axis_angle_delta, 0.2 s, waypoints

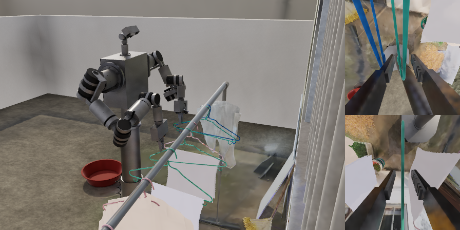R 345 -275 1348, 10 0 -99, 1 100 1, 26. L 329 122 1355, 8 -26 -96, -7 -97 25, 26. Camera 930 -1742 2125, -31 89 -34, 94 33 0

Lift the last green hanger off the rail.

right position: 0.0 -0.1 -2.1; rotation: 0.23 -0.97 0.03 0.1; gripper: 2.0
left rotation: -0.94 0.01 0.33 0.1
